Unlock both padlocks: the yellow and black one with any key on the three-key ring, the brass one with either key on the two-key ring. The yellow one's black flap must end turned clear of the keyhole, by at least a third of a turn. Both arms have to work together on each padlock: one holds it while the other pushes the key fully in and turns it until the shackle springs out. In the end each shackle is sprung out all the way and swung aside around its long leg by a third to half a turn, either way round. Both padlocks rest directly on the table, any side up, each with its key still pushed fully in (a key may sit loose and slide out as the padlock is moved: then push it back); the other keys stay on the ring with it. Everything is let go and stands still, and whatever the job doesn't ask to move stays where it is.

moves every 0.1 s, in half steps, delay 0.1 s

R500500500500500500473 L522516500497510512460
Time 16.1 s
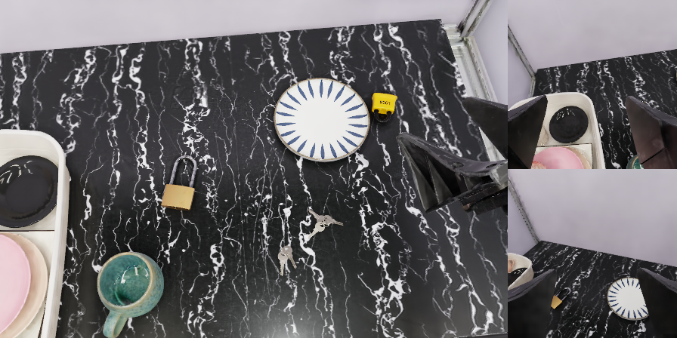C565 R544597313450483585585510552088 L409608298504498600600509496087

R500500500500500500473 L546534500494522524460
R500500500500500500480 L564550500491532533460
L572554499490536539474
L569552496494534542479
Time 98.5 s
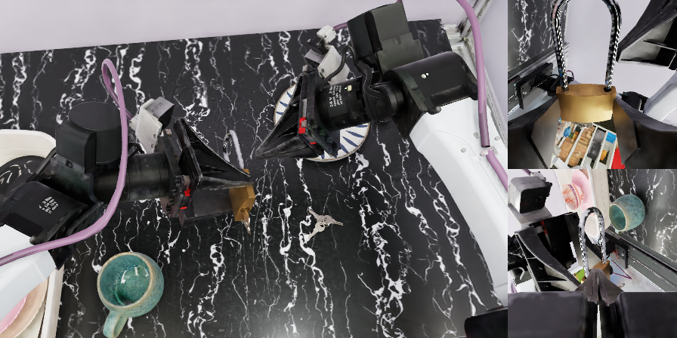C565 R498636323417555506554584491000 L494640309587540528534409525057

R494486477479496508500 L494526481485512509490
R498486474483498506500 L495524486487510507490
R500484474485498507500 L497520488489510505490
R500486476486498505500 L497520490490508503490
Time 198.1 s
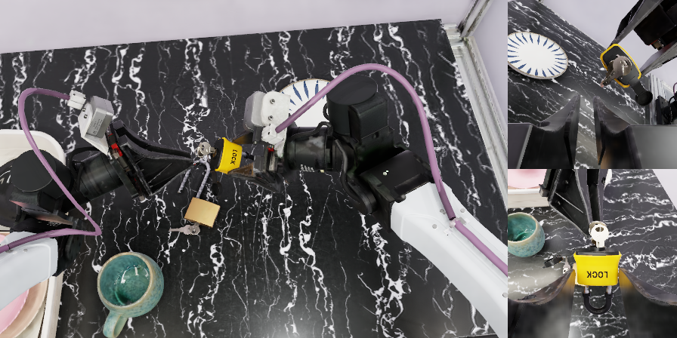C565 R488646326405526517514486598047 L474654330589493546537451421017

R503462528446522519490 L512478497464466460500
R505462529444522519490 L514470495463462462500
R505462529444522519490 L519452488465458465500
R505462529444522519490 L522434484467454469500
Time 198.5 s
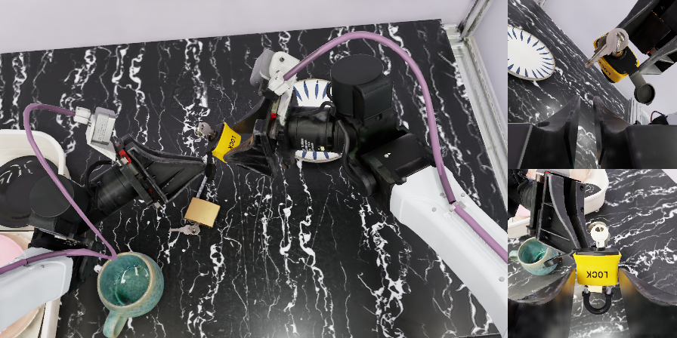C565 R487641330405523520523512597047 L478653327581488557536433435017

R506464527448522519490 L519434488466452475483
R506466525452520518490 L511454495464452481483
R506474523459518514490 L504476504463454487490
R504478522465516513490 L497492512467458493500
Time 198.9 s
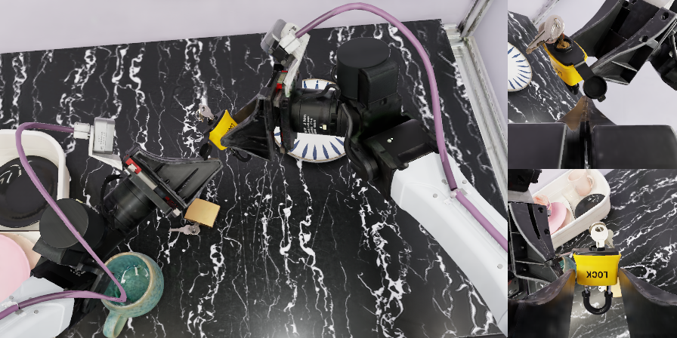C565 R487637333405520523529535589047 L485640321570484570535422448000

R506478521471514509490 L492492517472464495500
R506480519477514508490 L491484515478468496500
R508480519481512506490 L489480513484474497500
R508486517484512504490 L491478507486478497500
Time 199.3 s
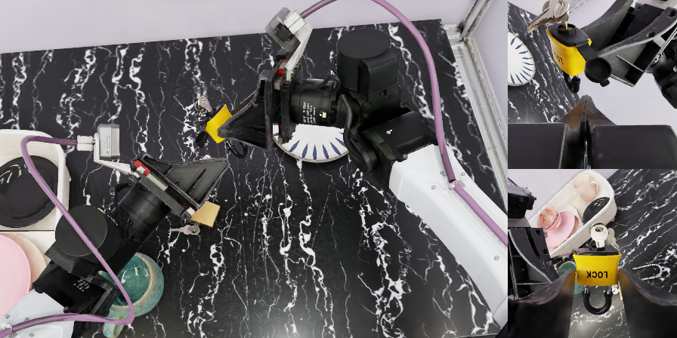C565 R487635335405519524531548582047 L487639321560492580539416462000

R510488519484512504490 L491478505490480497500
R510492519484512503490 L494478503490482497500
R510492519484512503490 L494476501492482497500
R510494517488512503490 L492480503494486499500
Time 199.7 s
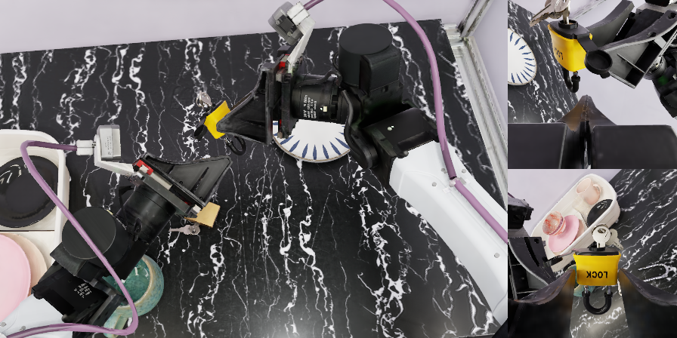C565 R487633336405518525531553579047 L488638321555495584540414469000

R511496513490510501490 L489482505496488500500
R511500513492510499490 L487486507498490500500
R511500513494510499490 L489488505498492498500
R511500513496510500490 L492486503500494498500
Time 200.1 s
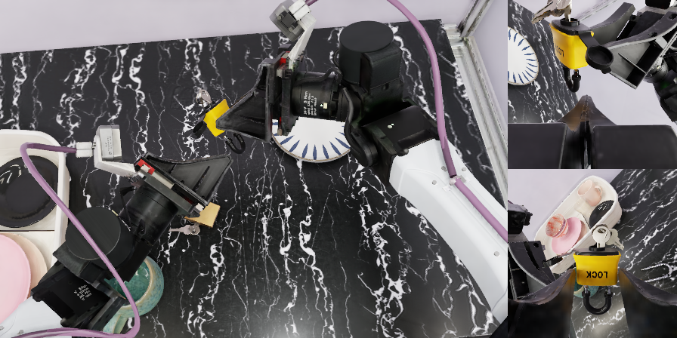C565 R487633336405518525531555577047 L488637321552497586541413472000

R509500513496508500490 L492484503
R507500509498506498490 L494484501
R504500504 L496486500
L498492500
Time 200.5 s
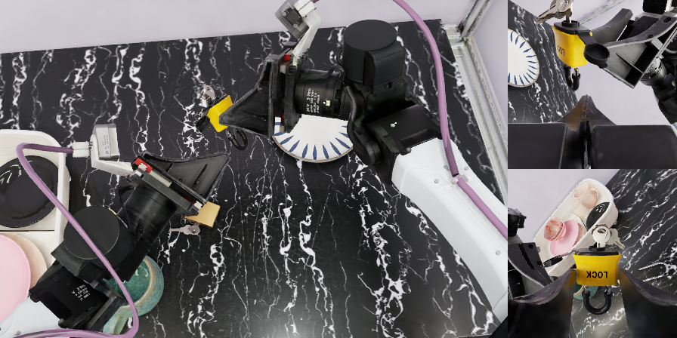C565 R488633338406519528534557575047 L487636322550497587541413473000

hold
L502506500
L502504500
hold
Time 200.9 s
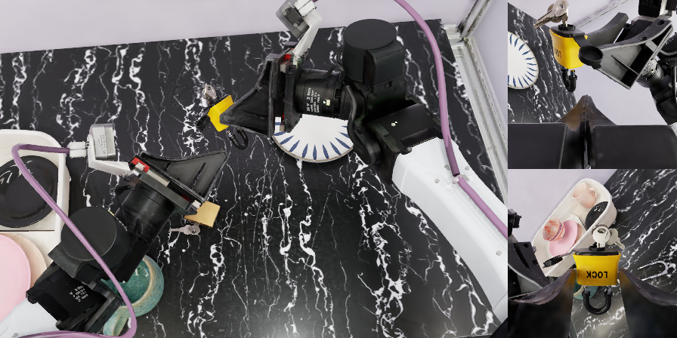C565 R488633338406520529535557574047 L486635322549496587541413473000

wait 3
L515506511
L530508521498502502500
L537504534
L536500542
L523502536
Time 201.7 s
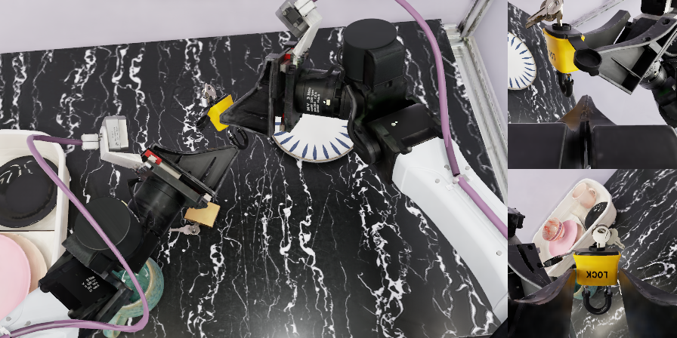C565 R488633338406519529535556575047 L491635325550497586541413473000

L513506531
R498500498495496506490 L500520522
R500500500491492511490 L490524517500500498500
R500500500484484519490 L483524512505504492500
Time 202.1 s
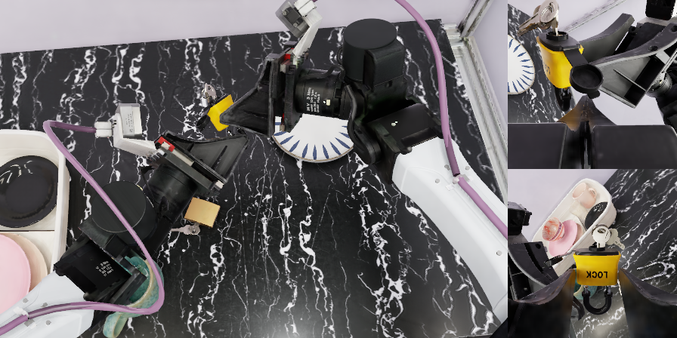C565 R488633338406519529534557575047 L493636328550498586542413473000

R502504504479480526490 L477526508509508489500
R502506504477476530490 L475538506509510487500
R500506500475474532490 L478542504509514487500
R499506492473472532490 L482536500511516485500
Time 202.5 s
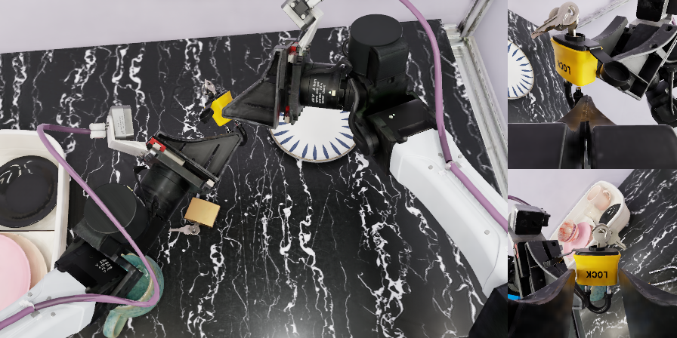C565 R488633340403511521523565572047 L490638330551493586537412470000

R499506488473472534490 L482530500513516485500
R501506488473472534490 L484526499515516485500
R503506490473472534490 L486524497516516483500
R505504492473472532490 L488522497516518483500
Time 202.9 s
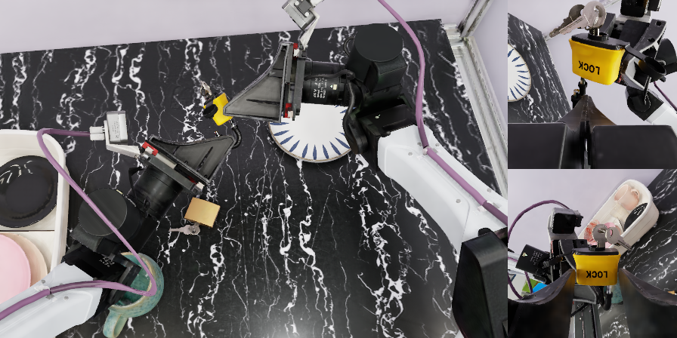C565 R487634340400497508503576565047 L488643331555486582530411465000

R507500491473474534490 L488522499516518483500
R509494489480482524490 L490516497513514487500
R509482489488490517490 L493512493509510493500
R511470489497496512490 L484510476506506497500
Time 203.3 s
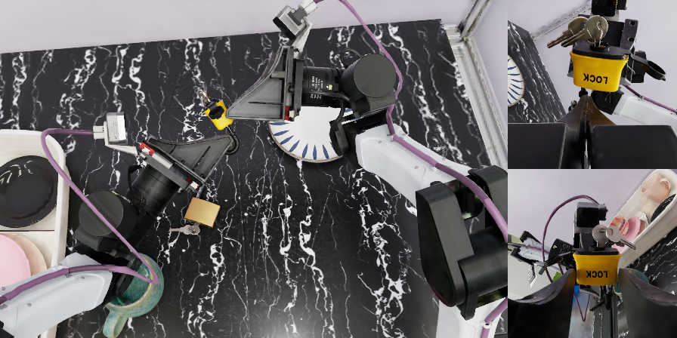C565 R487638340401485497486583554047 L487646333558478578522411459000

R507468493499500510490 L475514466504504498500
R504480500497502506490 L475520470
R504490504493504505490 L473512469
R501494508494506503490 L473494469506502499500
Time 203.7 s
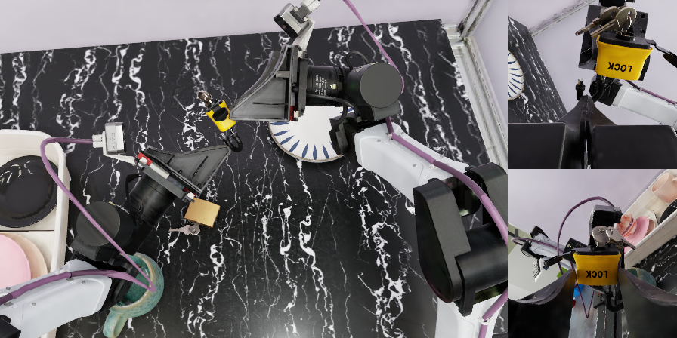C565 R488635338402483493482581556047 L486649331559478577521411459000

R501496508494506503490 L473492467506502499500
R501498510494506503490 L475492468506502499500
R501498510496506502490 L477496472
R501500508496506502490 L477500472
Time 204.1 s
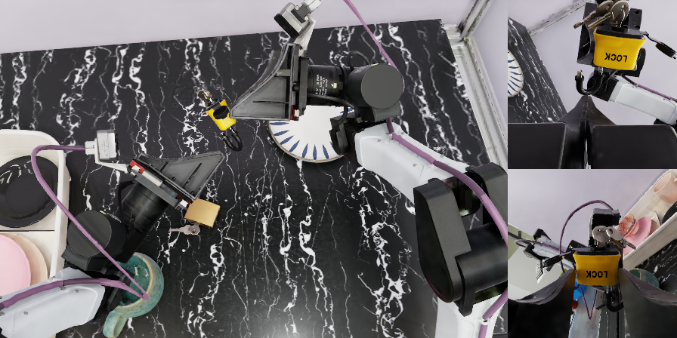C565 R488634338402482494481582554047 L484648327559476577520412458000

R500502504 L476500474
R498504502 L478500476
R498504500 L482498480
L485500485
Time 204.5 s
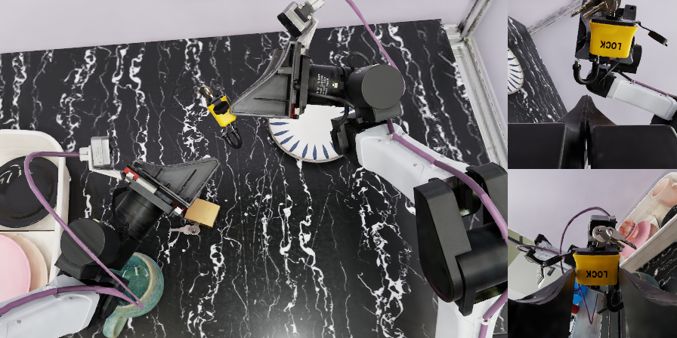C565 R488634340402480497482583553047 L483648325559476577520412457000

L487500487
R500498496 L487502489
R501496494 L487502489
R501496494 L487502489
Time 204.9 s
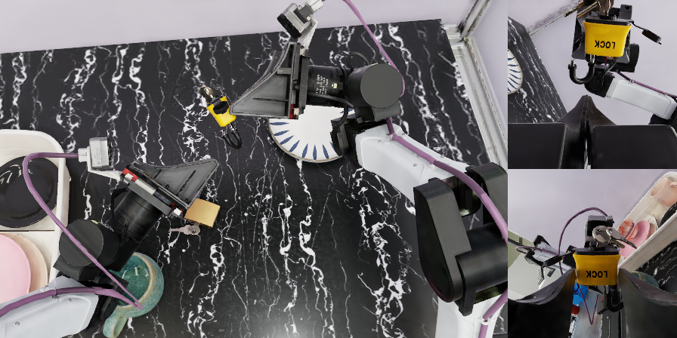C565 R488635340402481498483583552047 L482648325559476577520412457000

R501494494 L489500491
R501494494 L495496493
R500492496 L498496496
R500494496
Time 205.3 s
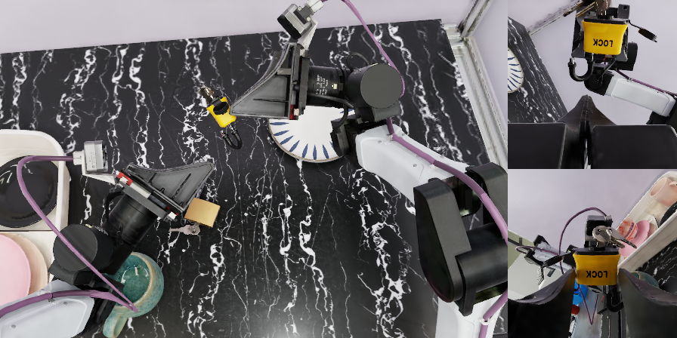C565 R488635340402481498483583552047 L481648324560475576520412456000

R500496496
hold
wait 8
R510510501511508491490 L490500495498500500540
R522520502520518482490 L481498488498500500540
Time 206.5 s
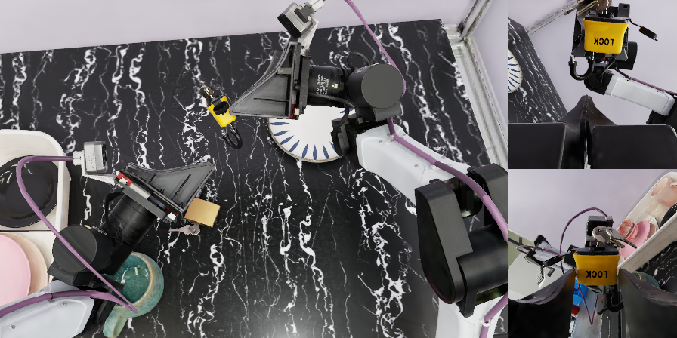C565 R488634340402481498483583553047 L481648323560475576519412456003

R532530505527526472490 L471494483500500500540
R539536510531532469490 L472490479500500500540
R540550520531536467490 L474494479498502500540
R538572526527538464490 L478498478498502502532
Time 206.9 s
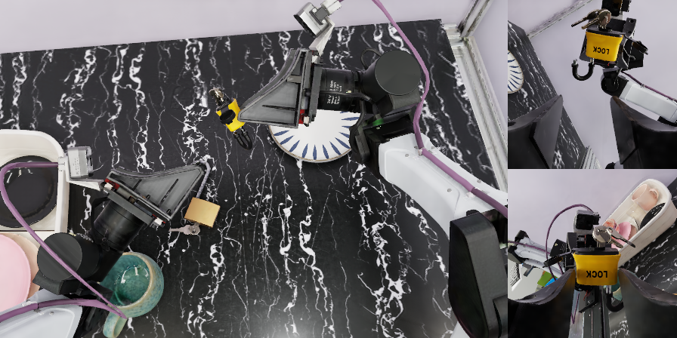C565 R492633337401490506496574567047 L476646321558473577519413455065

R537586530524538462490 L478502480496504502510
R540588528524538460490 L478504480496504504505
R542588522524530456490 L476504480494504503500
R543588516526522454490 L476504480494504503500
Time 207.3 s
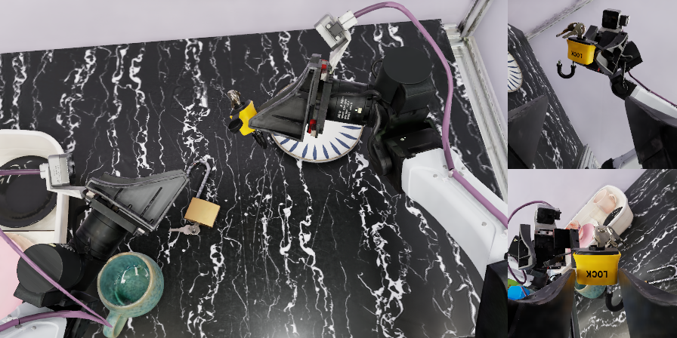C565 R497640339403503523520563575047 L471643318558472577519413454086

R541596514527508450490 L478504480494504501500
R539606510523498446490 L480508482494504503500
R538612506519490444490 L480512482492504503500
R536604503519486444490 L478510482492504503500
